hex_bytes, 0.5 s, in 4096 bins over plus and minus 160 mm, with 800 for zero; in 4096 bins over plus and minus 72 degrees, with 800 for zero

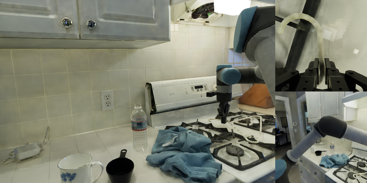R 464 323 924, 2 100 -3, 69 1 72, 8. Camera 359, -1 16 99, 100 4 0

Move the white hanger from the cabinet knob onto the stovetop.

8017FF80F800800800FEA
